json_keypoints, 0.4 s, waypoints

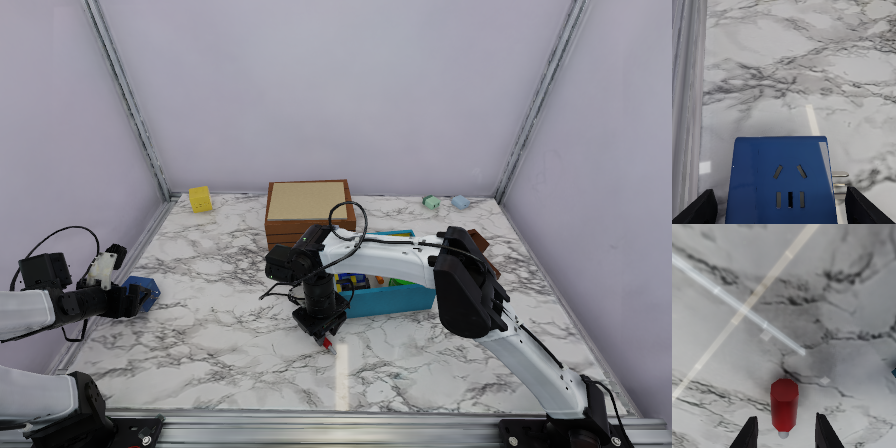R 191 16 32, -10 -7 -99, 65 -76 -1, 31. L 285 463 58, 76 -12 -64, -16 -99 0, 79. Camera -180 1 658, 76 -1 -64, 0 -100 1
{"right": {"points": [202.5, 24.2, 150.7, 174.5, 35.2, 31.8, 207.7, -3.4, 31.3]}, "left": {"points": [194.0, 477.9, 134.8, 277.0, 414.5, 57.9, 292.5, 512.0, 57.6]}}

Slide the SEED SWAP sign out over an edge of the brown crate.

{"right": {"points": [203.9, 23.7, 145.3, 174.5, 33.9, 26.5, 208.4, -5.6, 26.2]}, "left": {"points": [195.9, 479.5, 139.1, 279.4, 416.6, 61.7, 295.2, 515.8, 63.2]}}
